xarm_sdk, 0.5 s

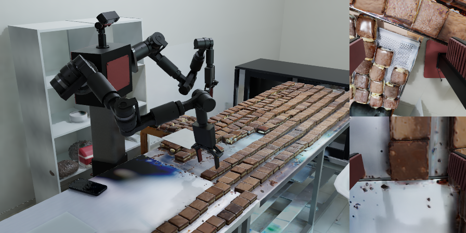R 561 -194 59, 8 24 -97, 93 -36 -1, 86. L 380 467 141, 2 -1 -100, 3 -100 1, 86. Camera 940 -1674 846, -32 88 -34, 94 34 0
right.set_servo_cartesian([561.4, -194.1, 59.2, -179.4, -14.8, 68.7])
right.set_gripper_position(850)
left.set_servo_cartesian([379.8, 466.9, 141.4, 179.4, -1.0, 1.6])
left.set_gripper_position(850)

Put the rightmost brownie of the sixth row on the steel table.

right.set_servo_cartesian([564.6, -192.3, 52.1, -179.8, -15.1, 69.8])
right.set_gripper_position(823)
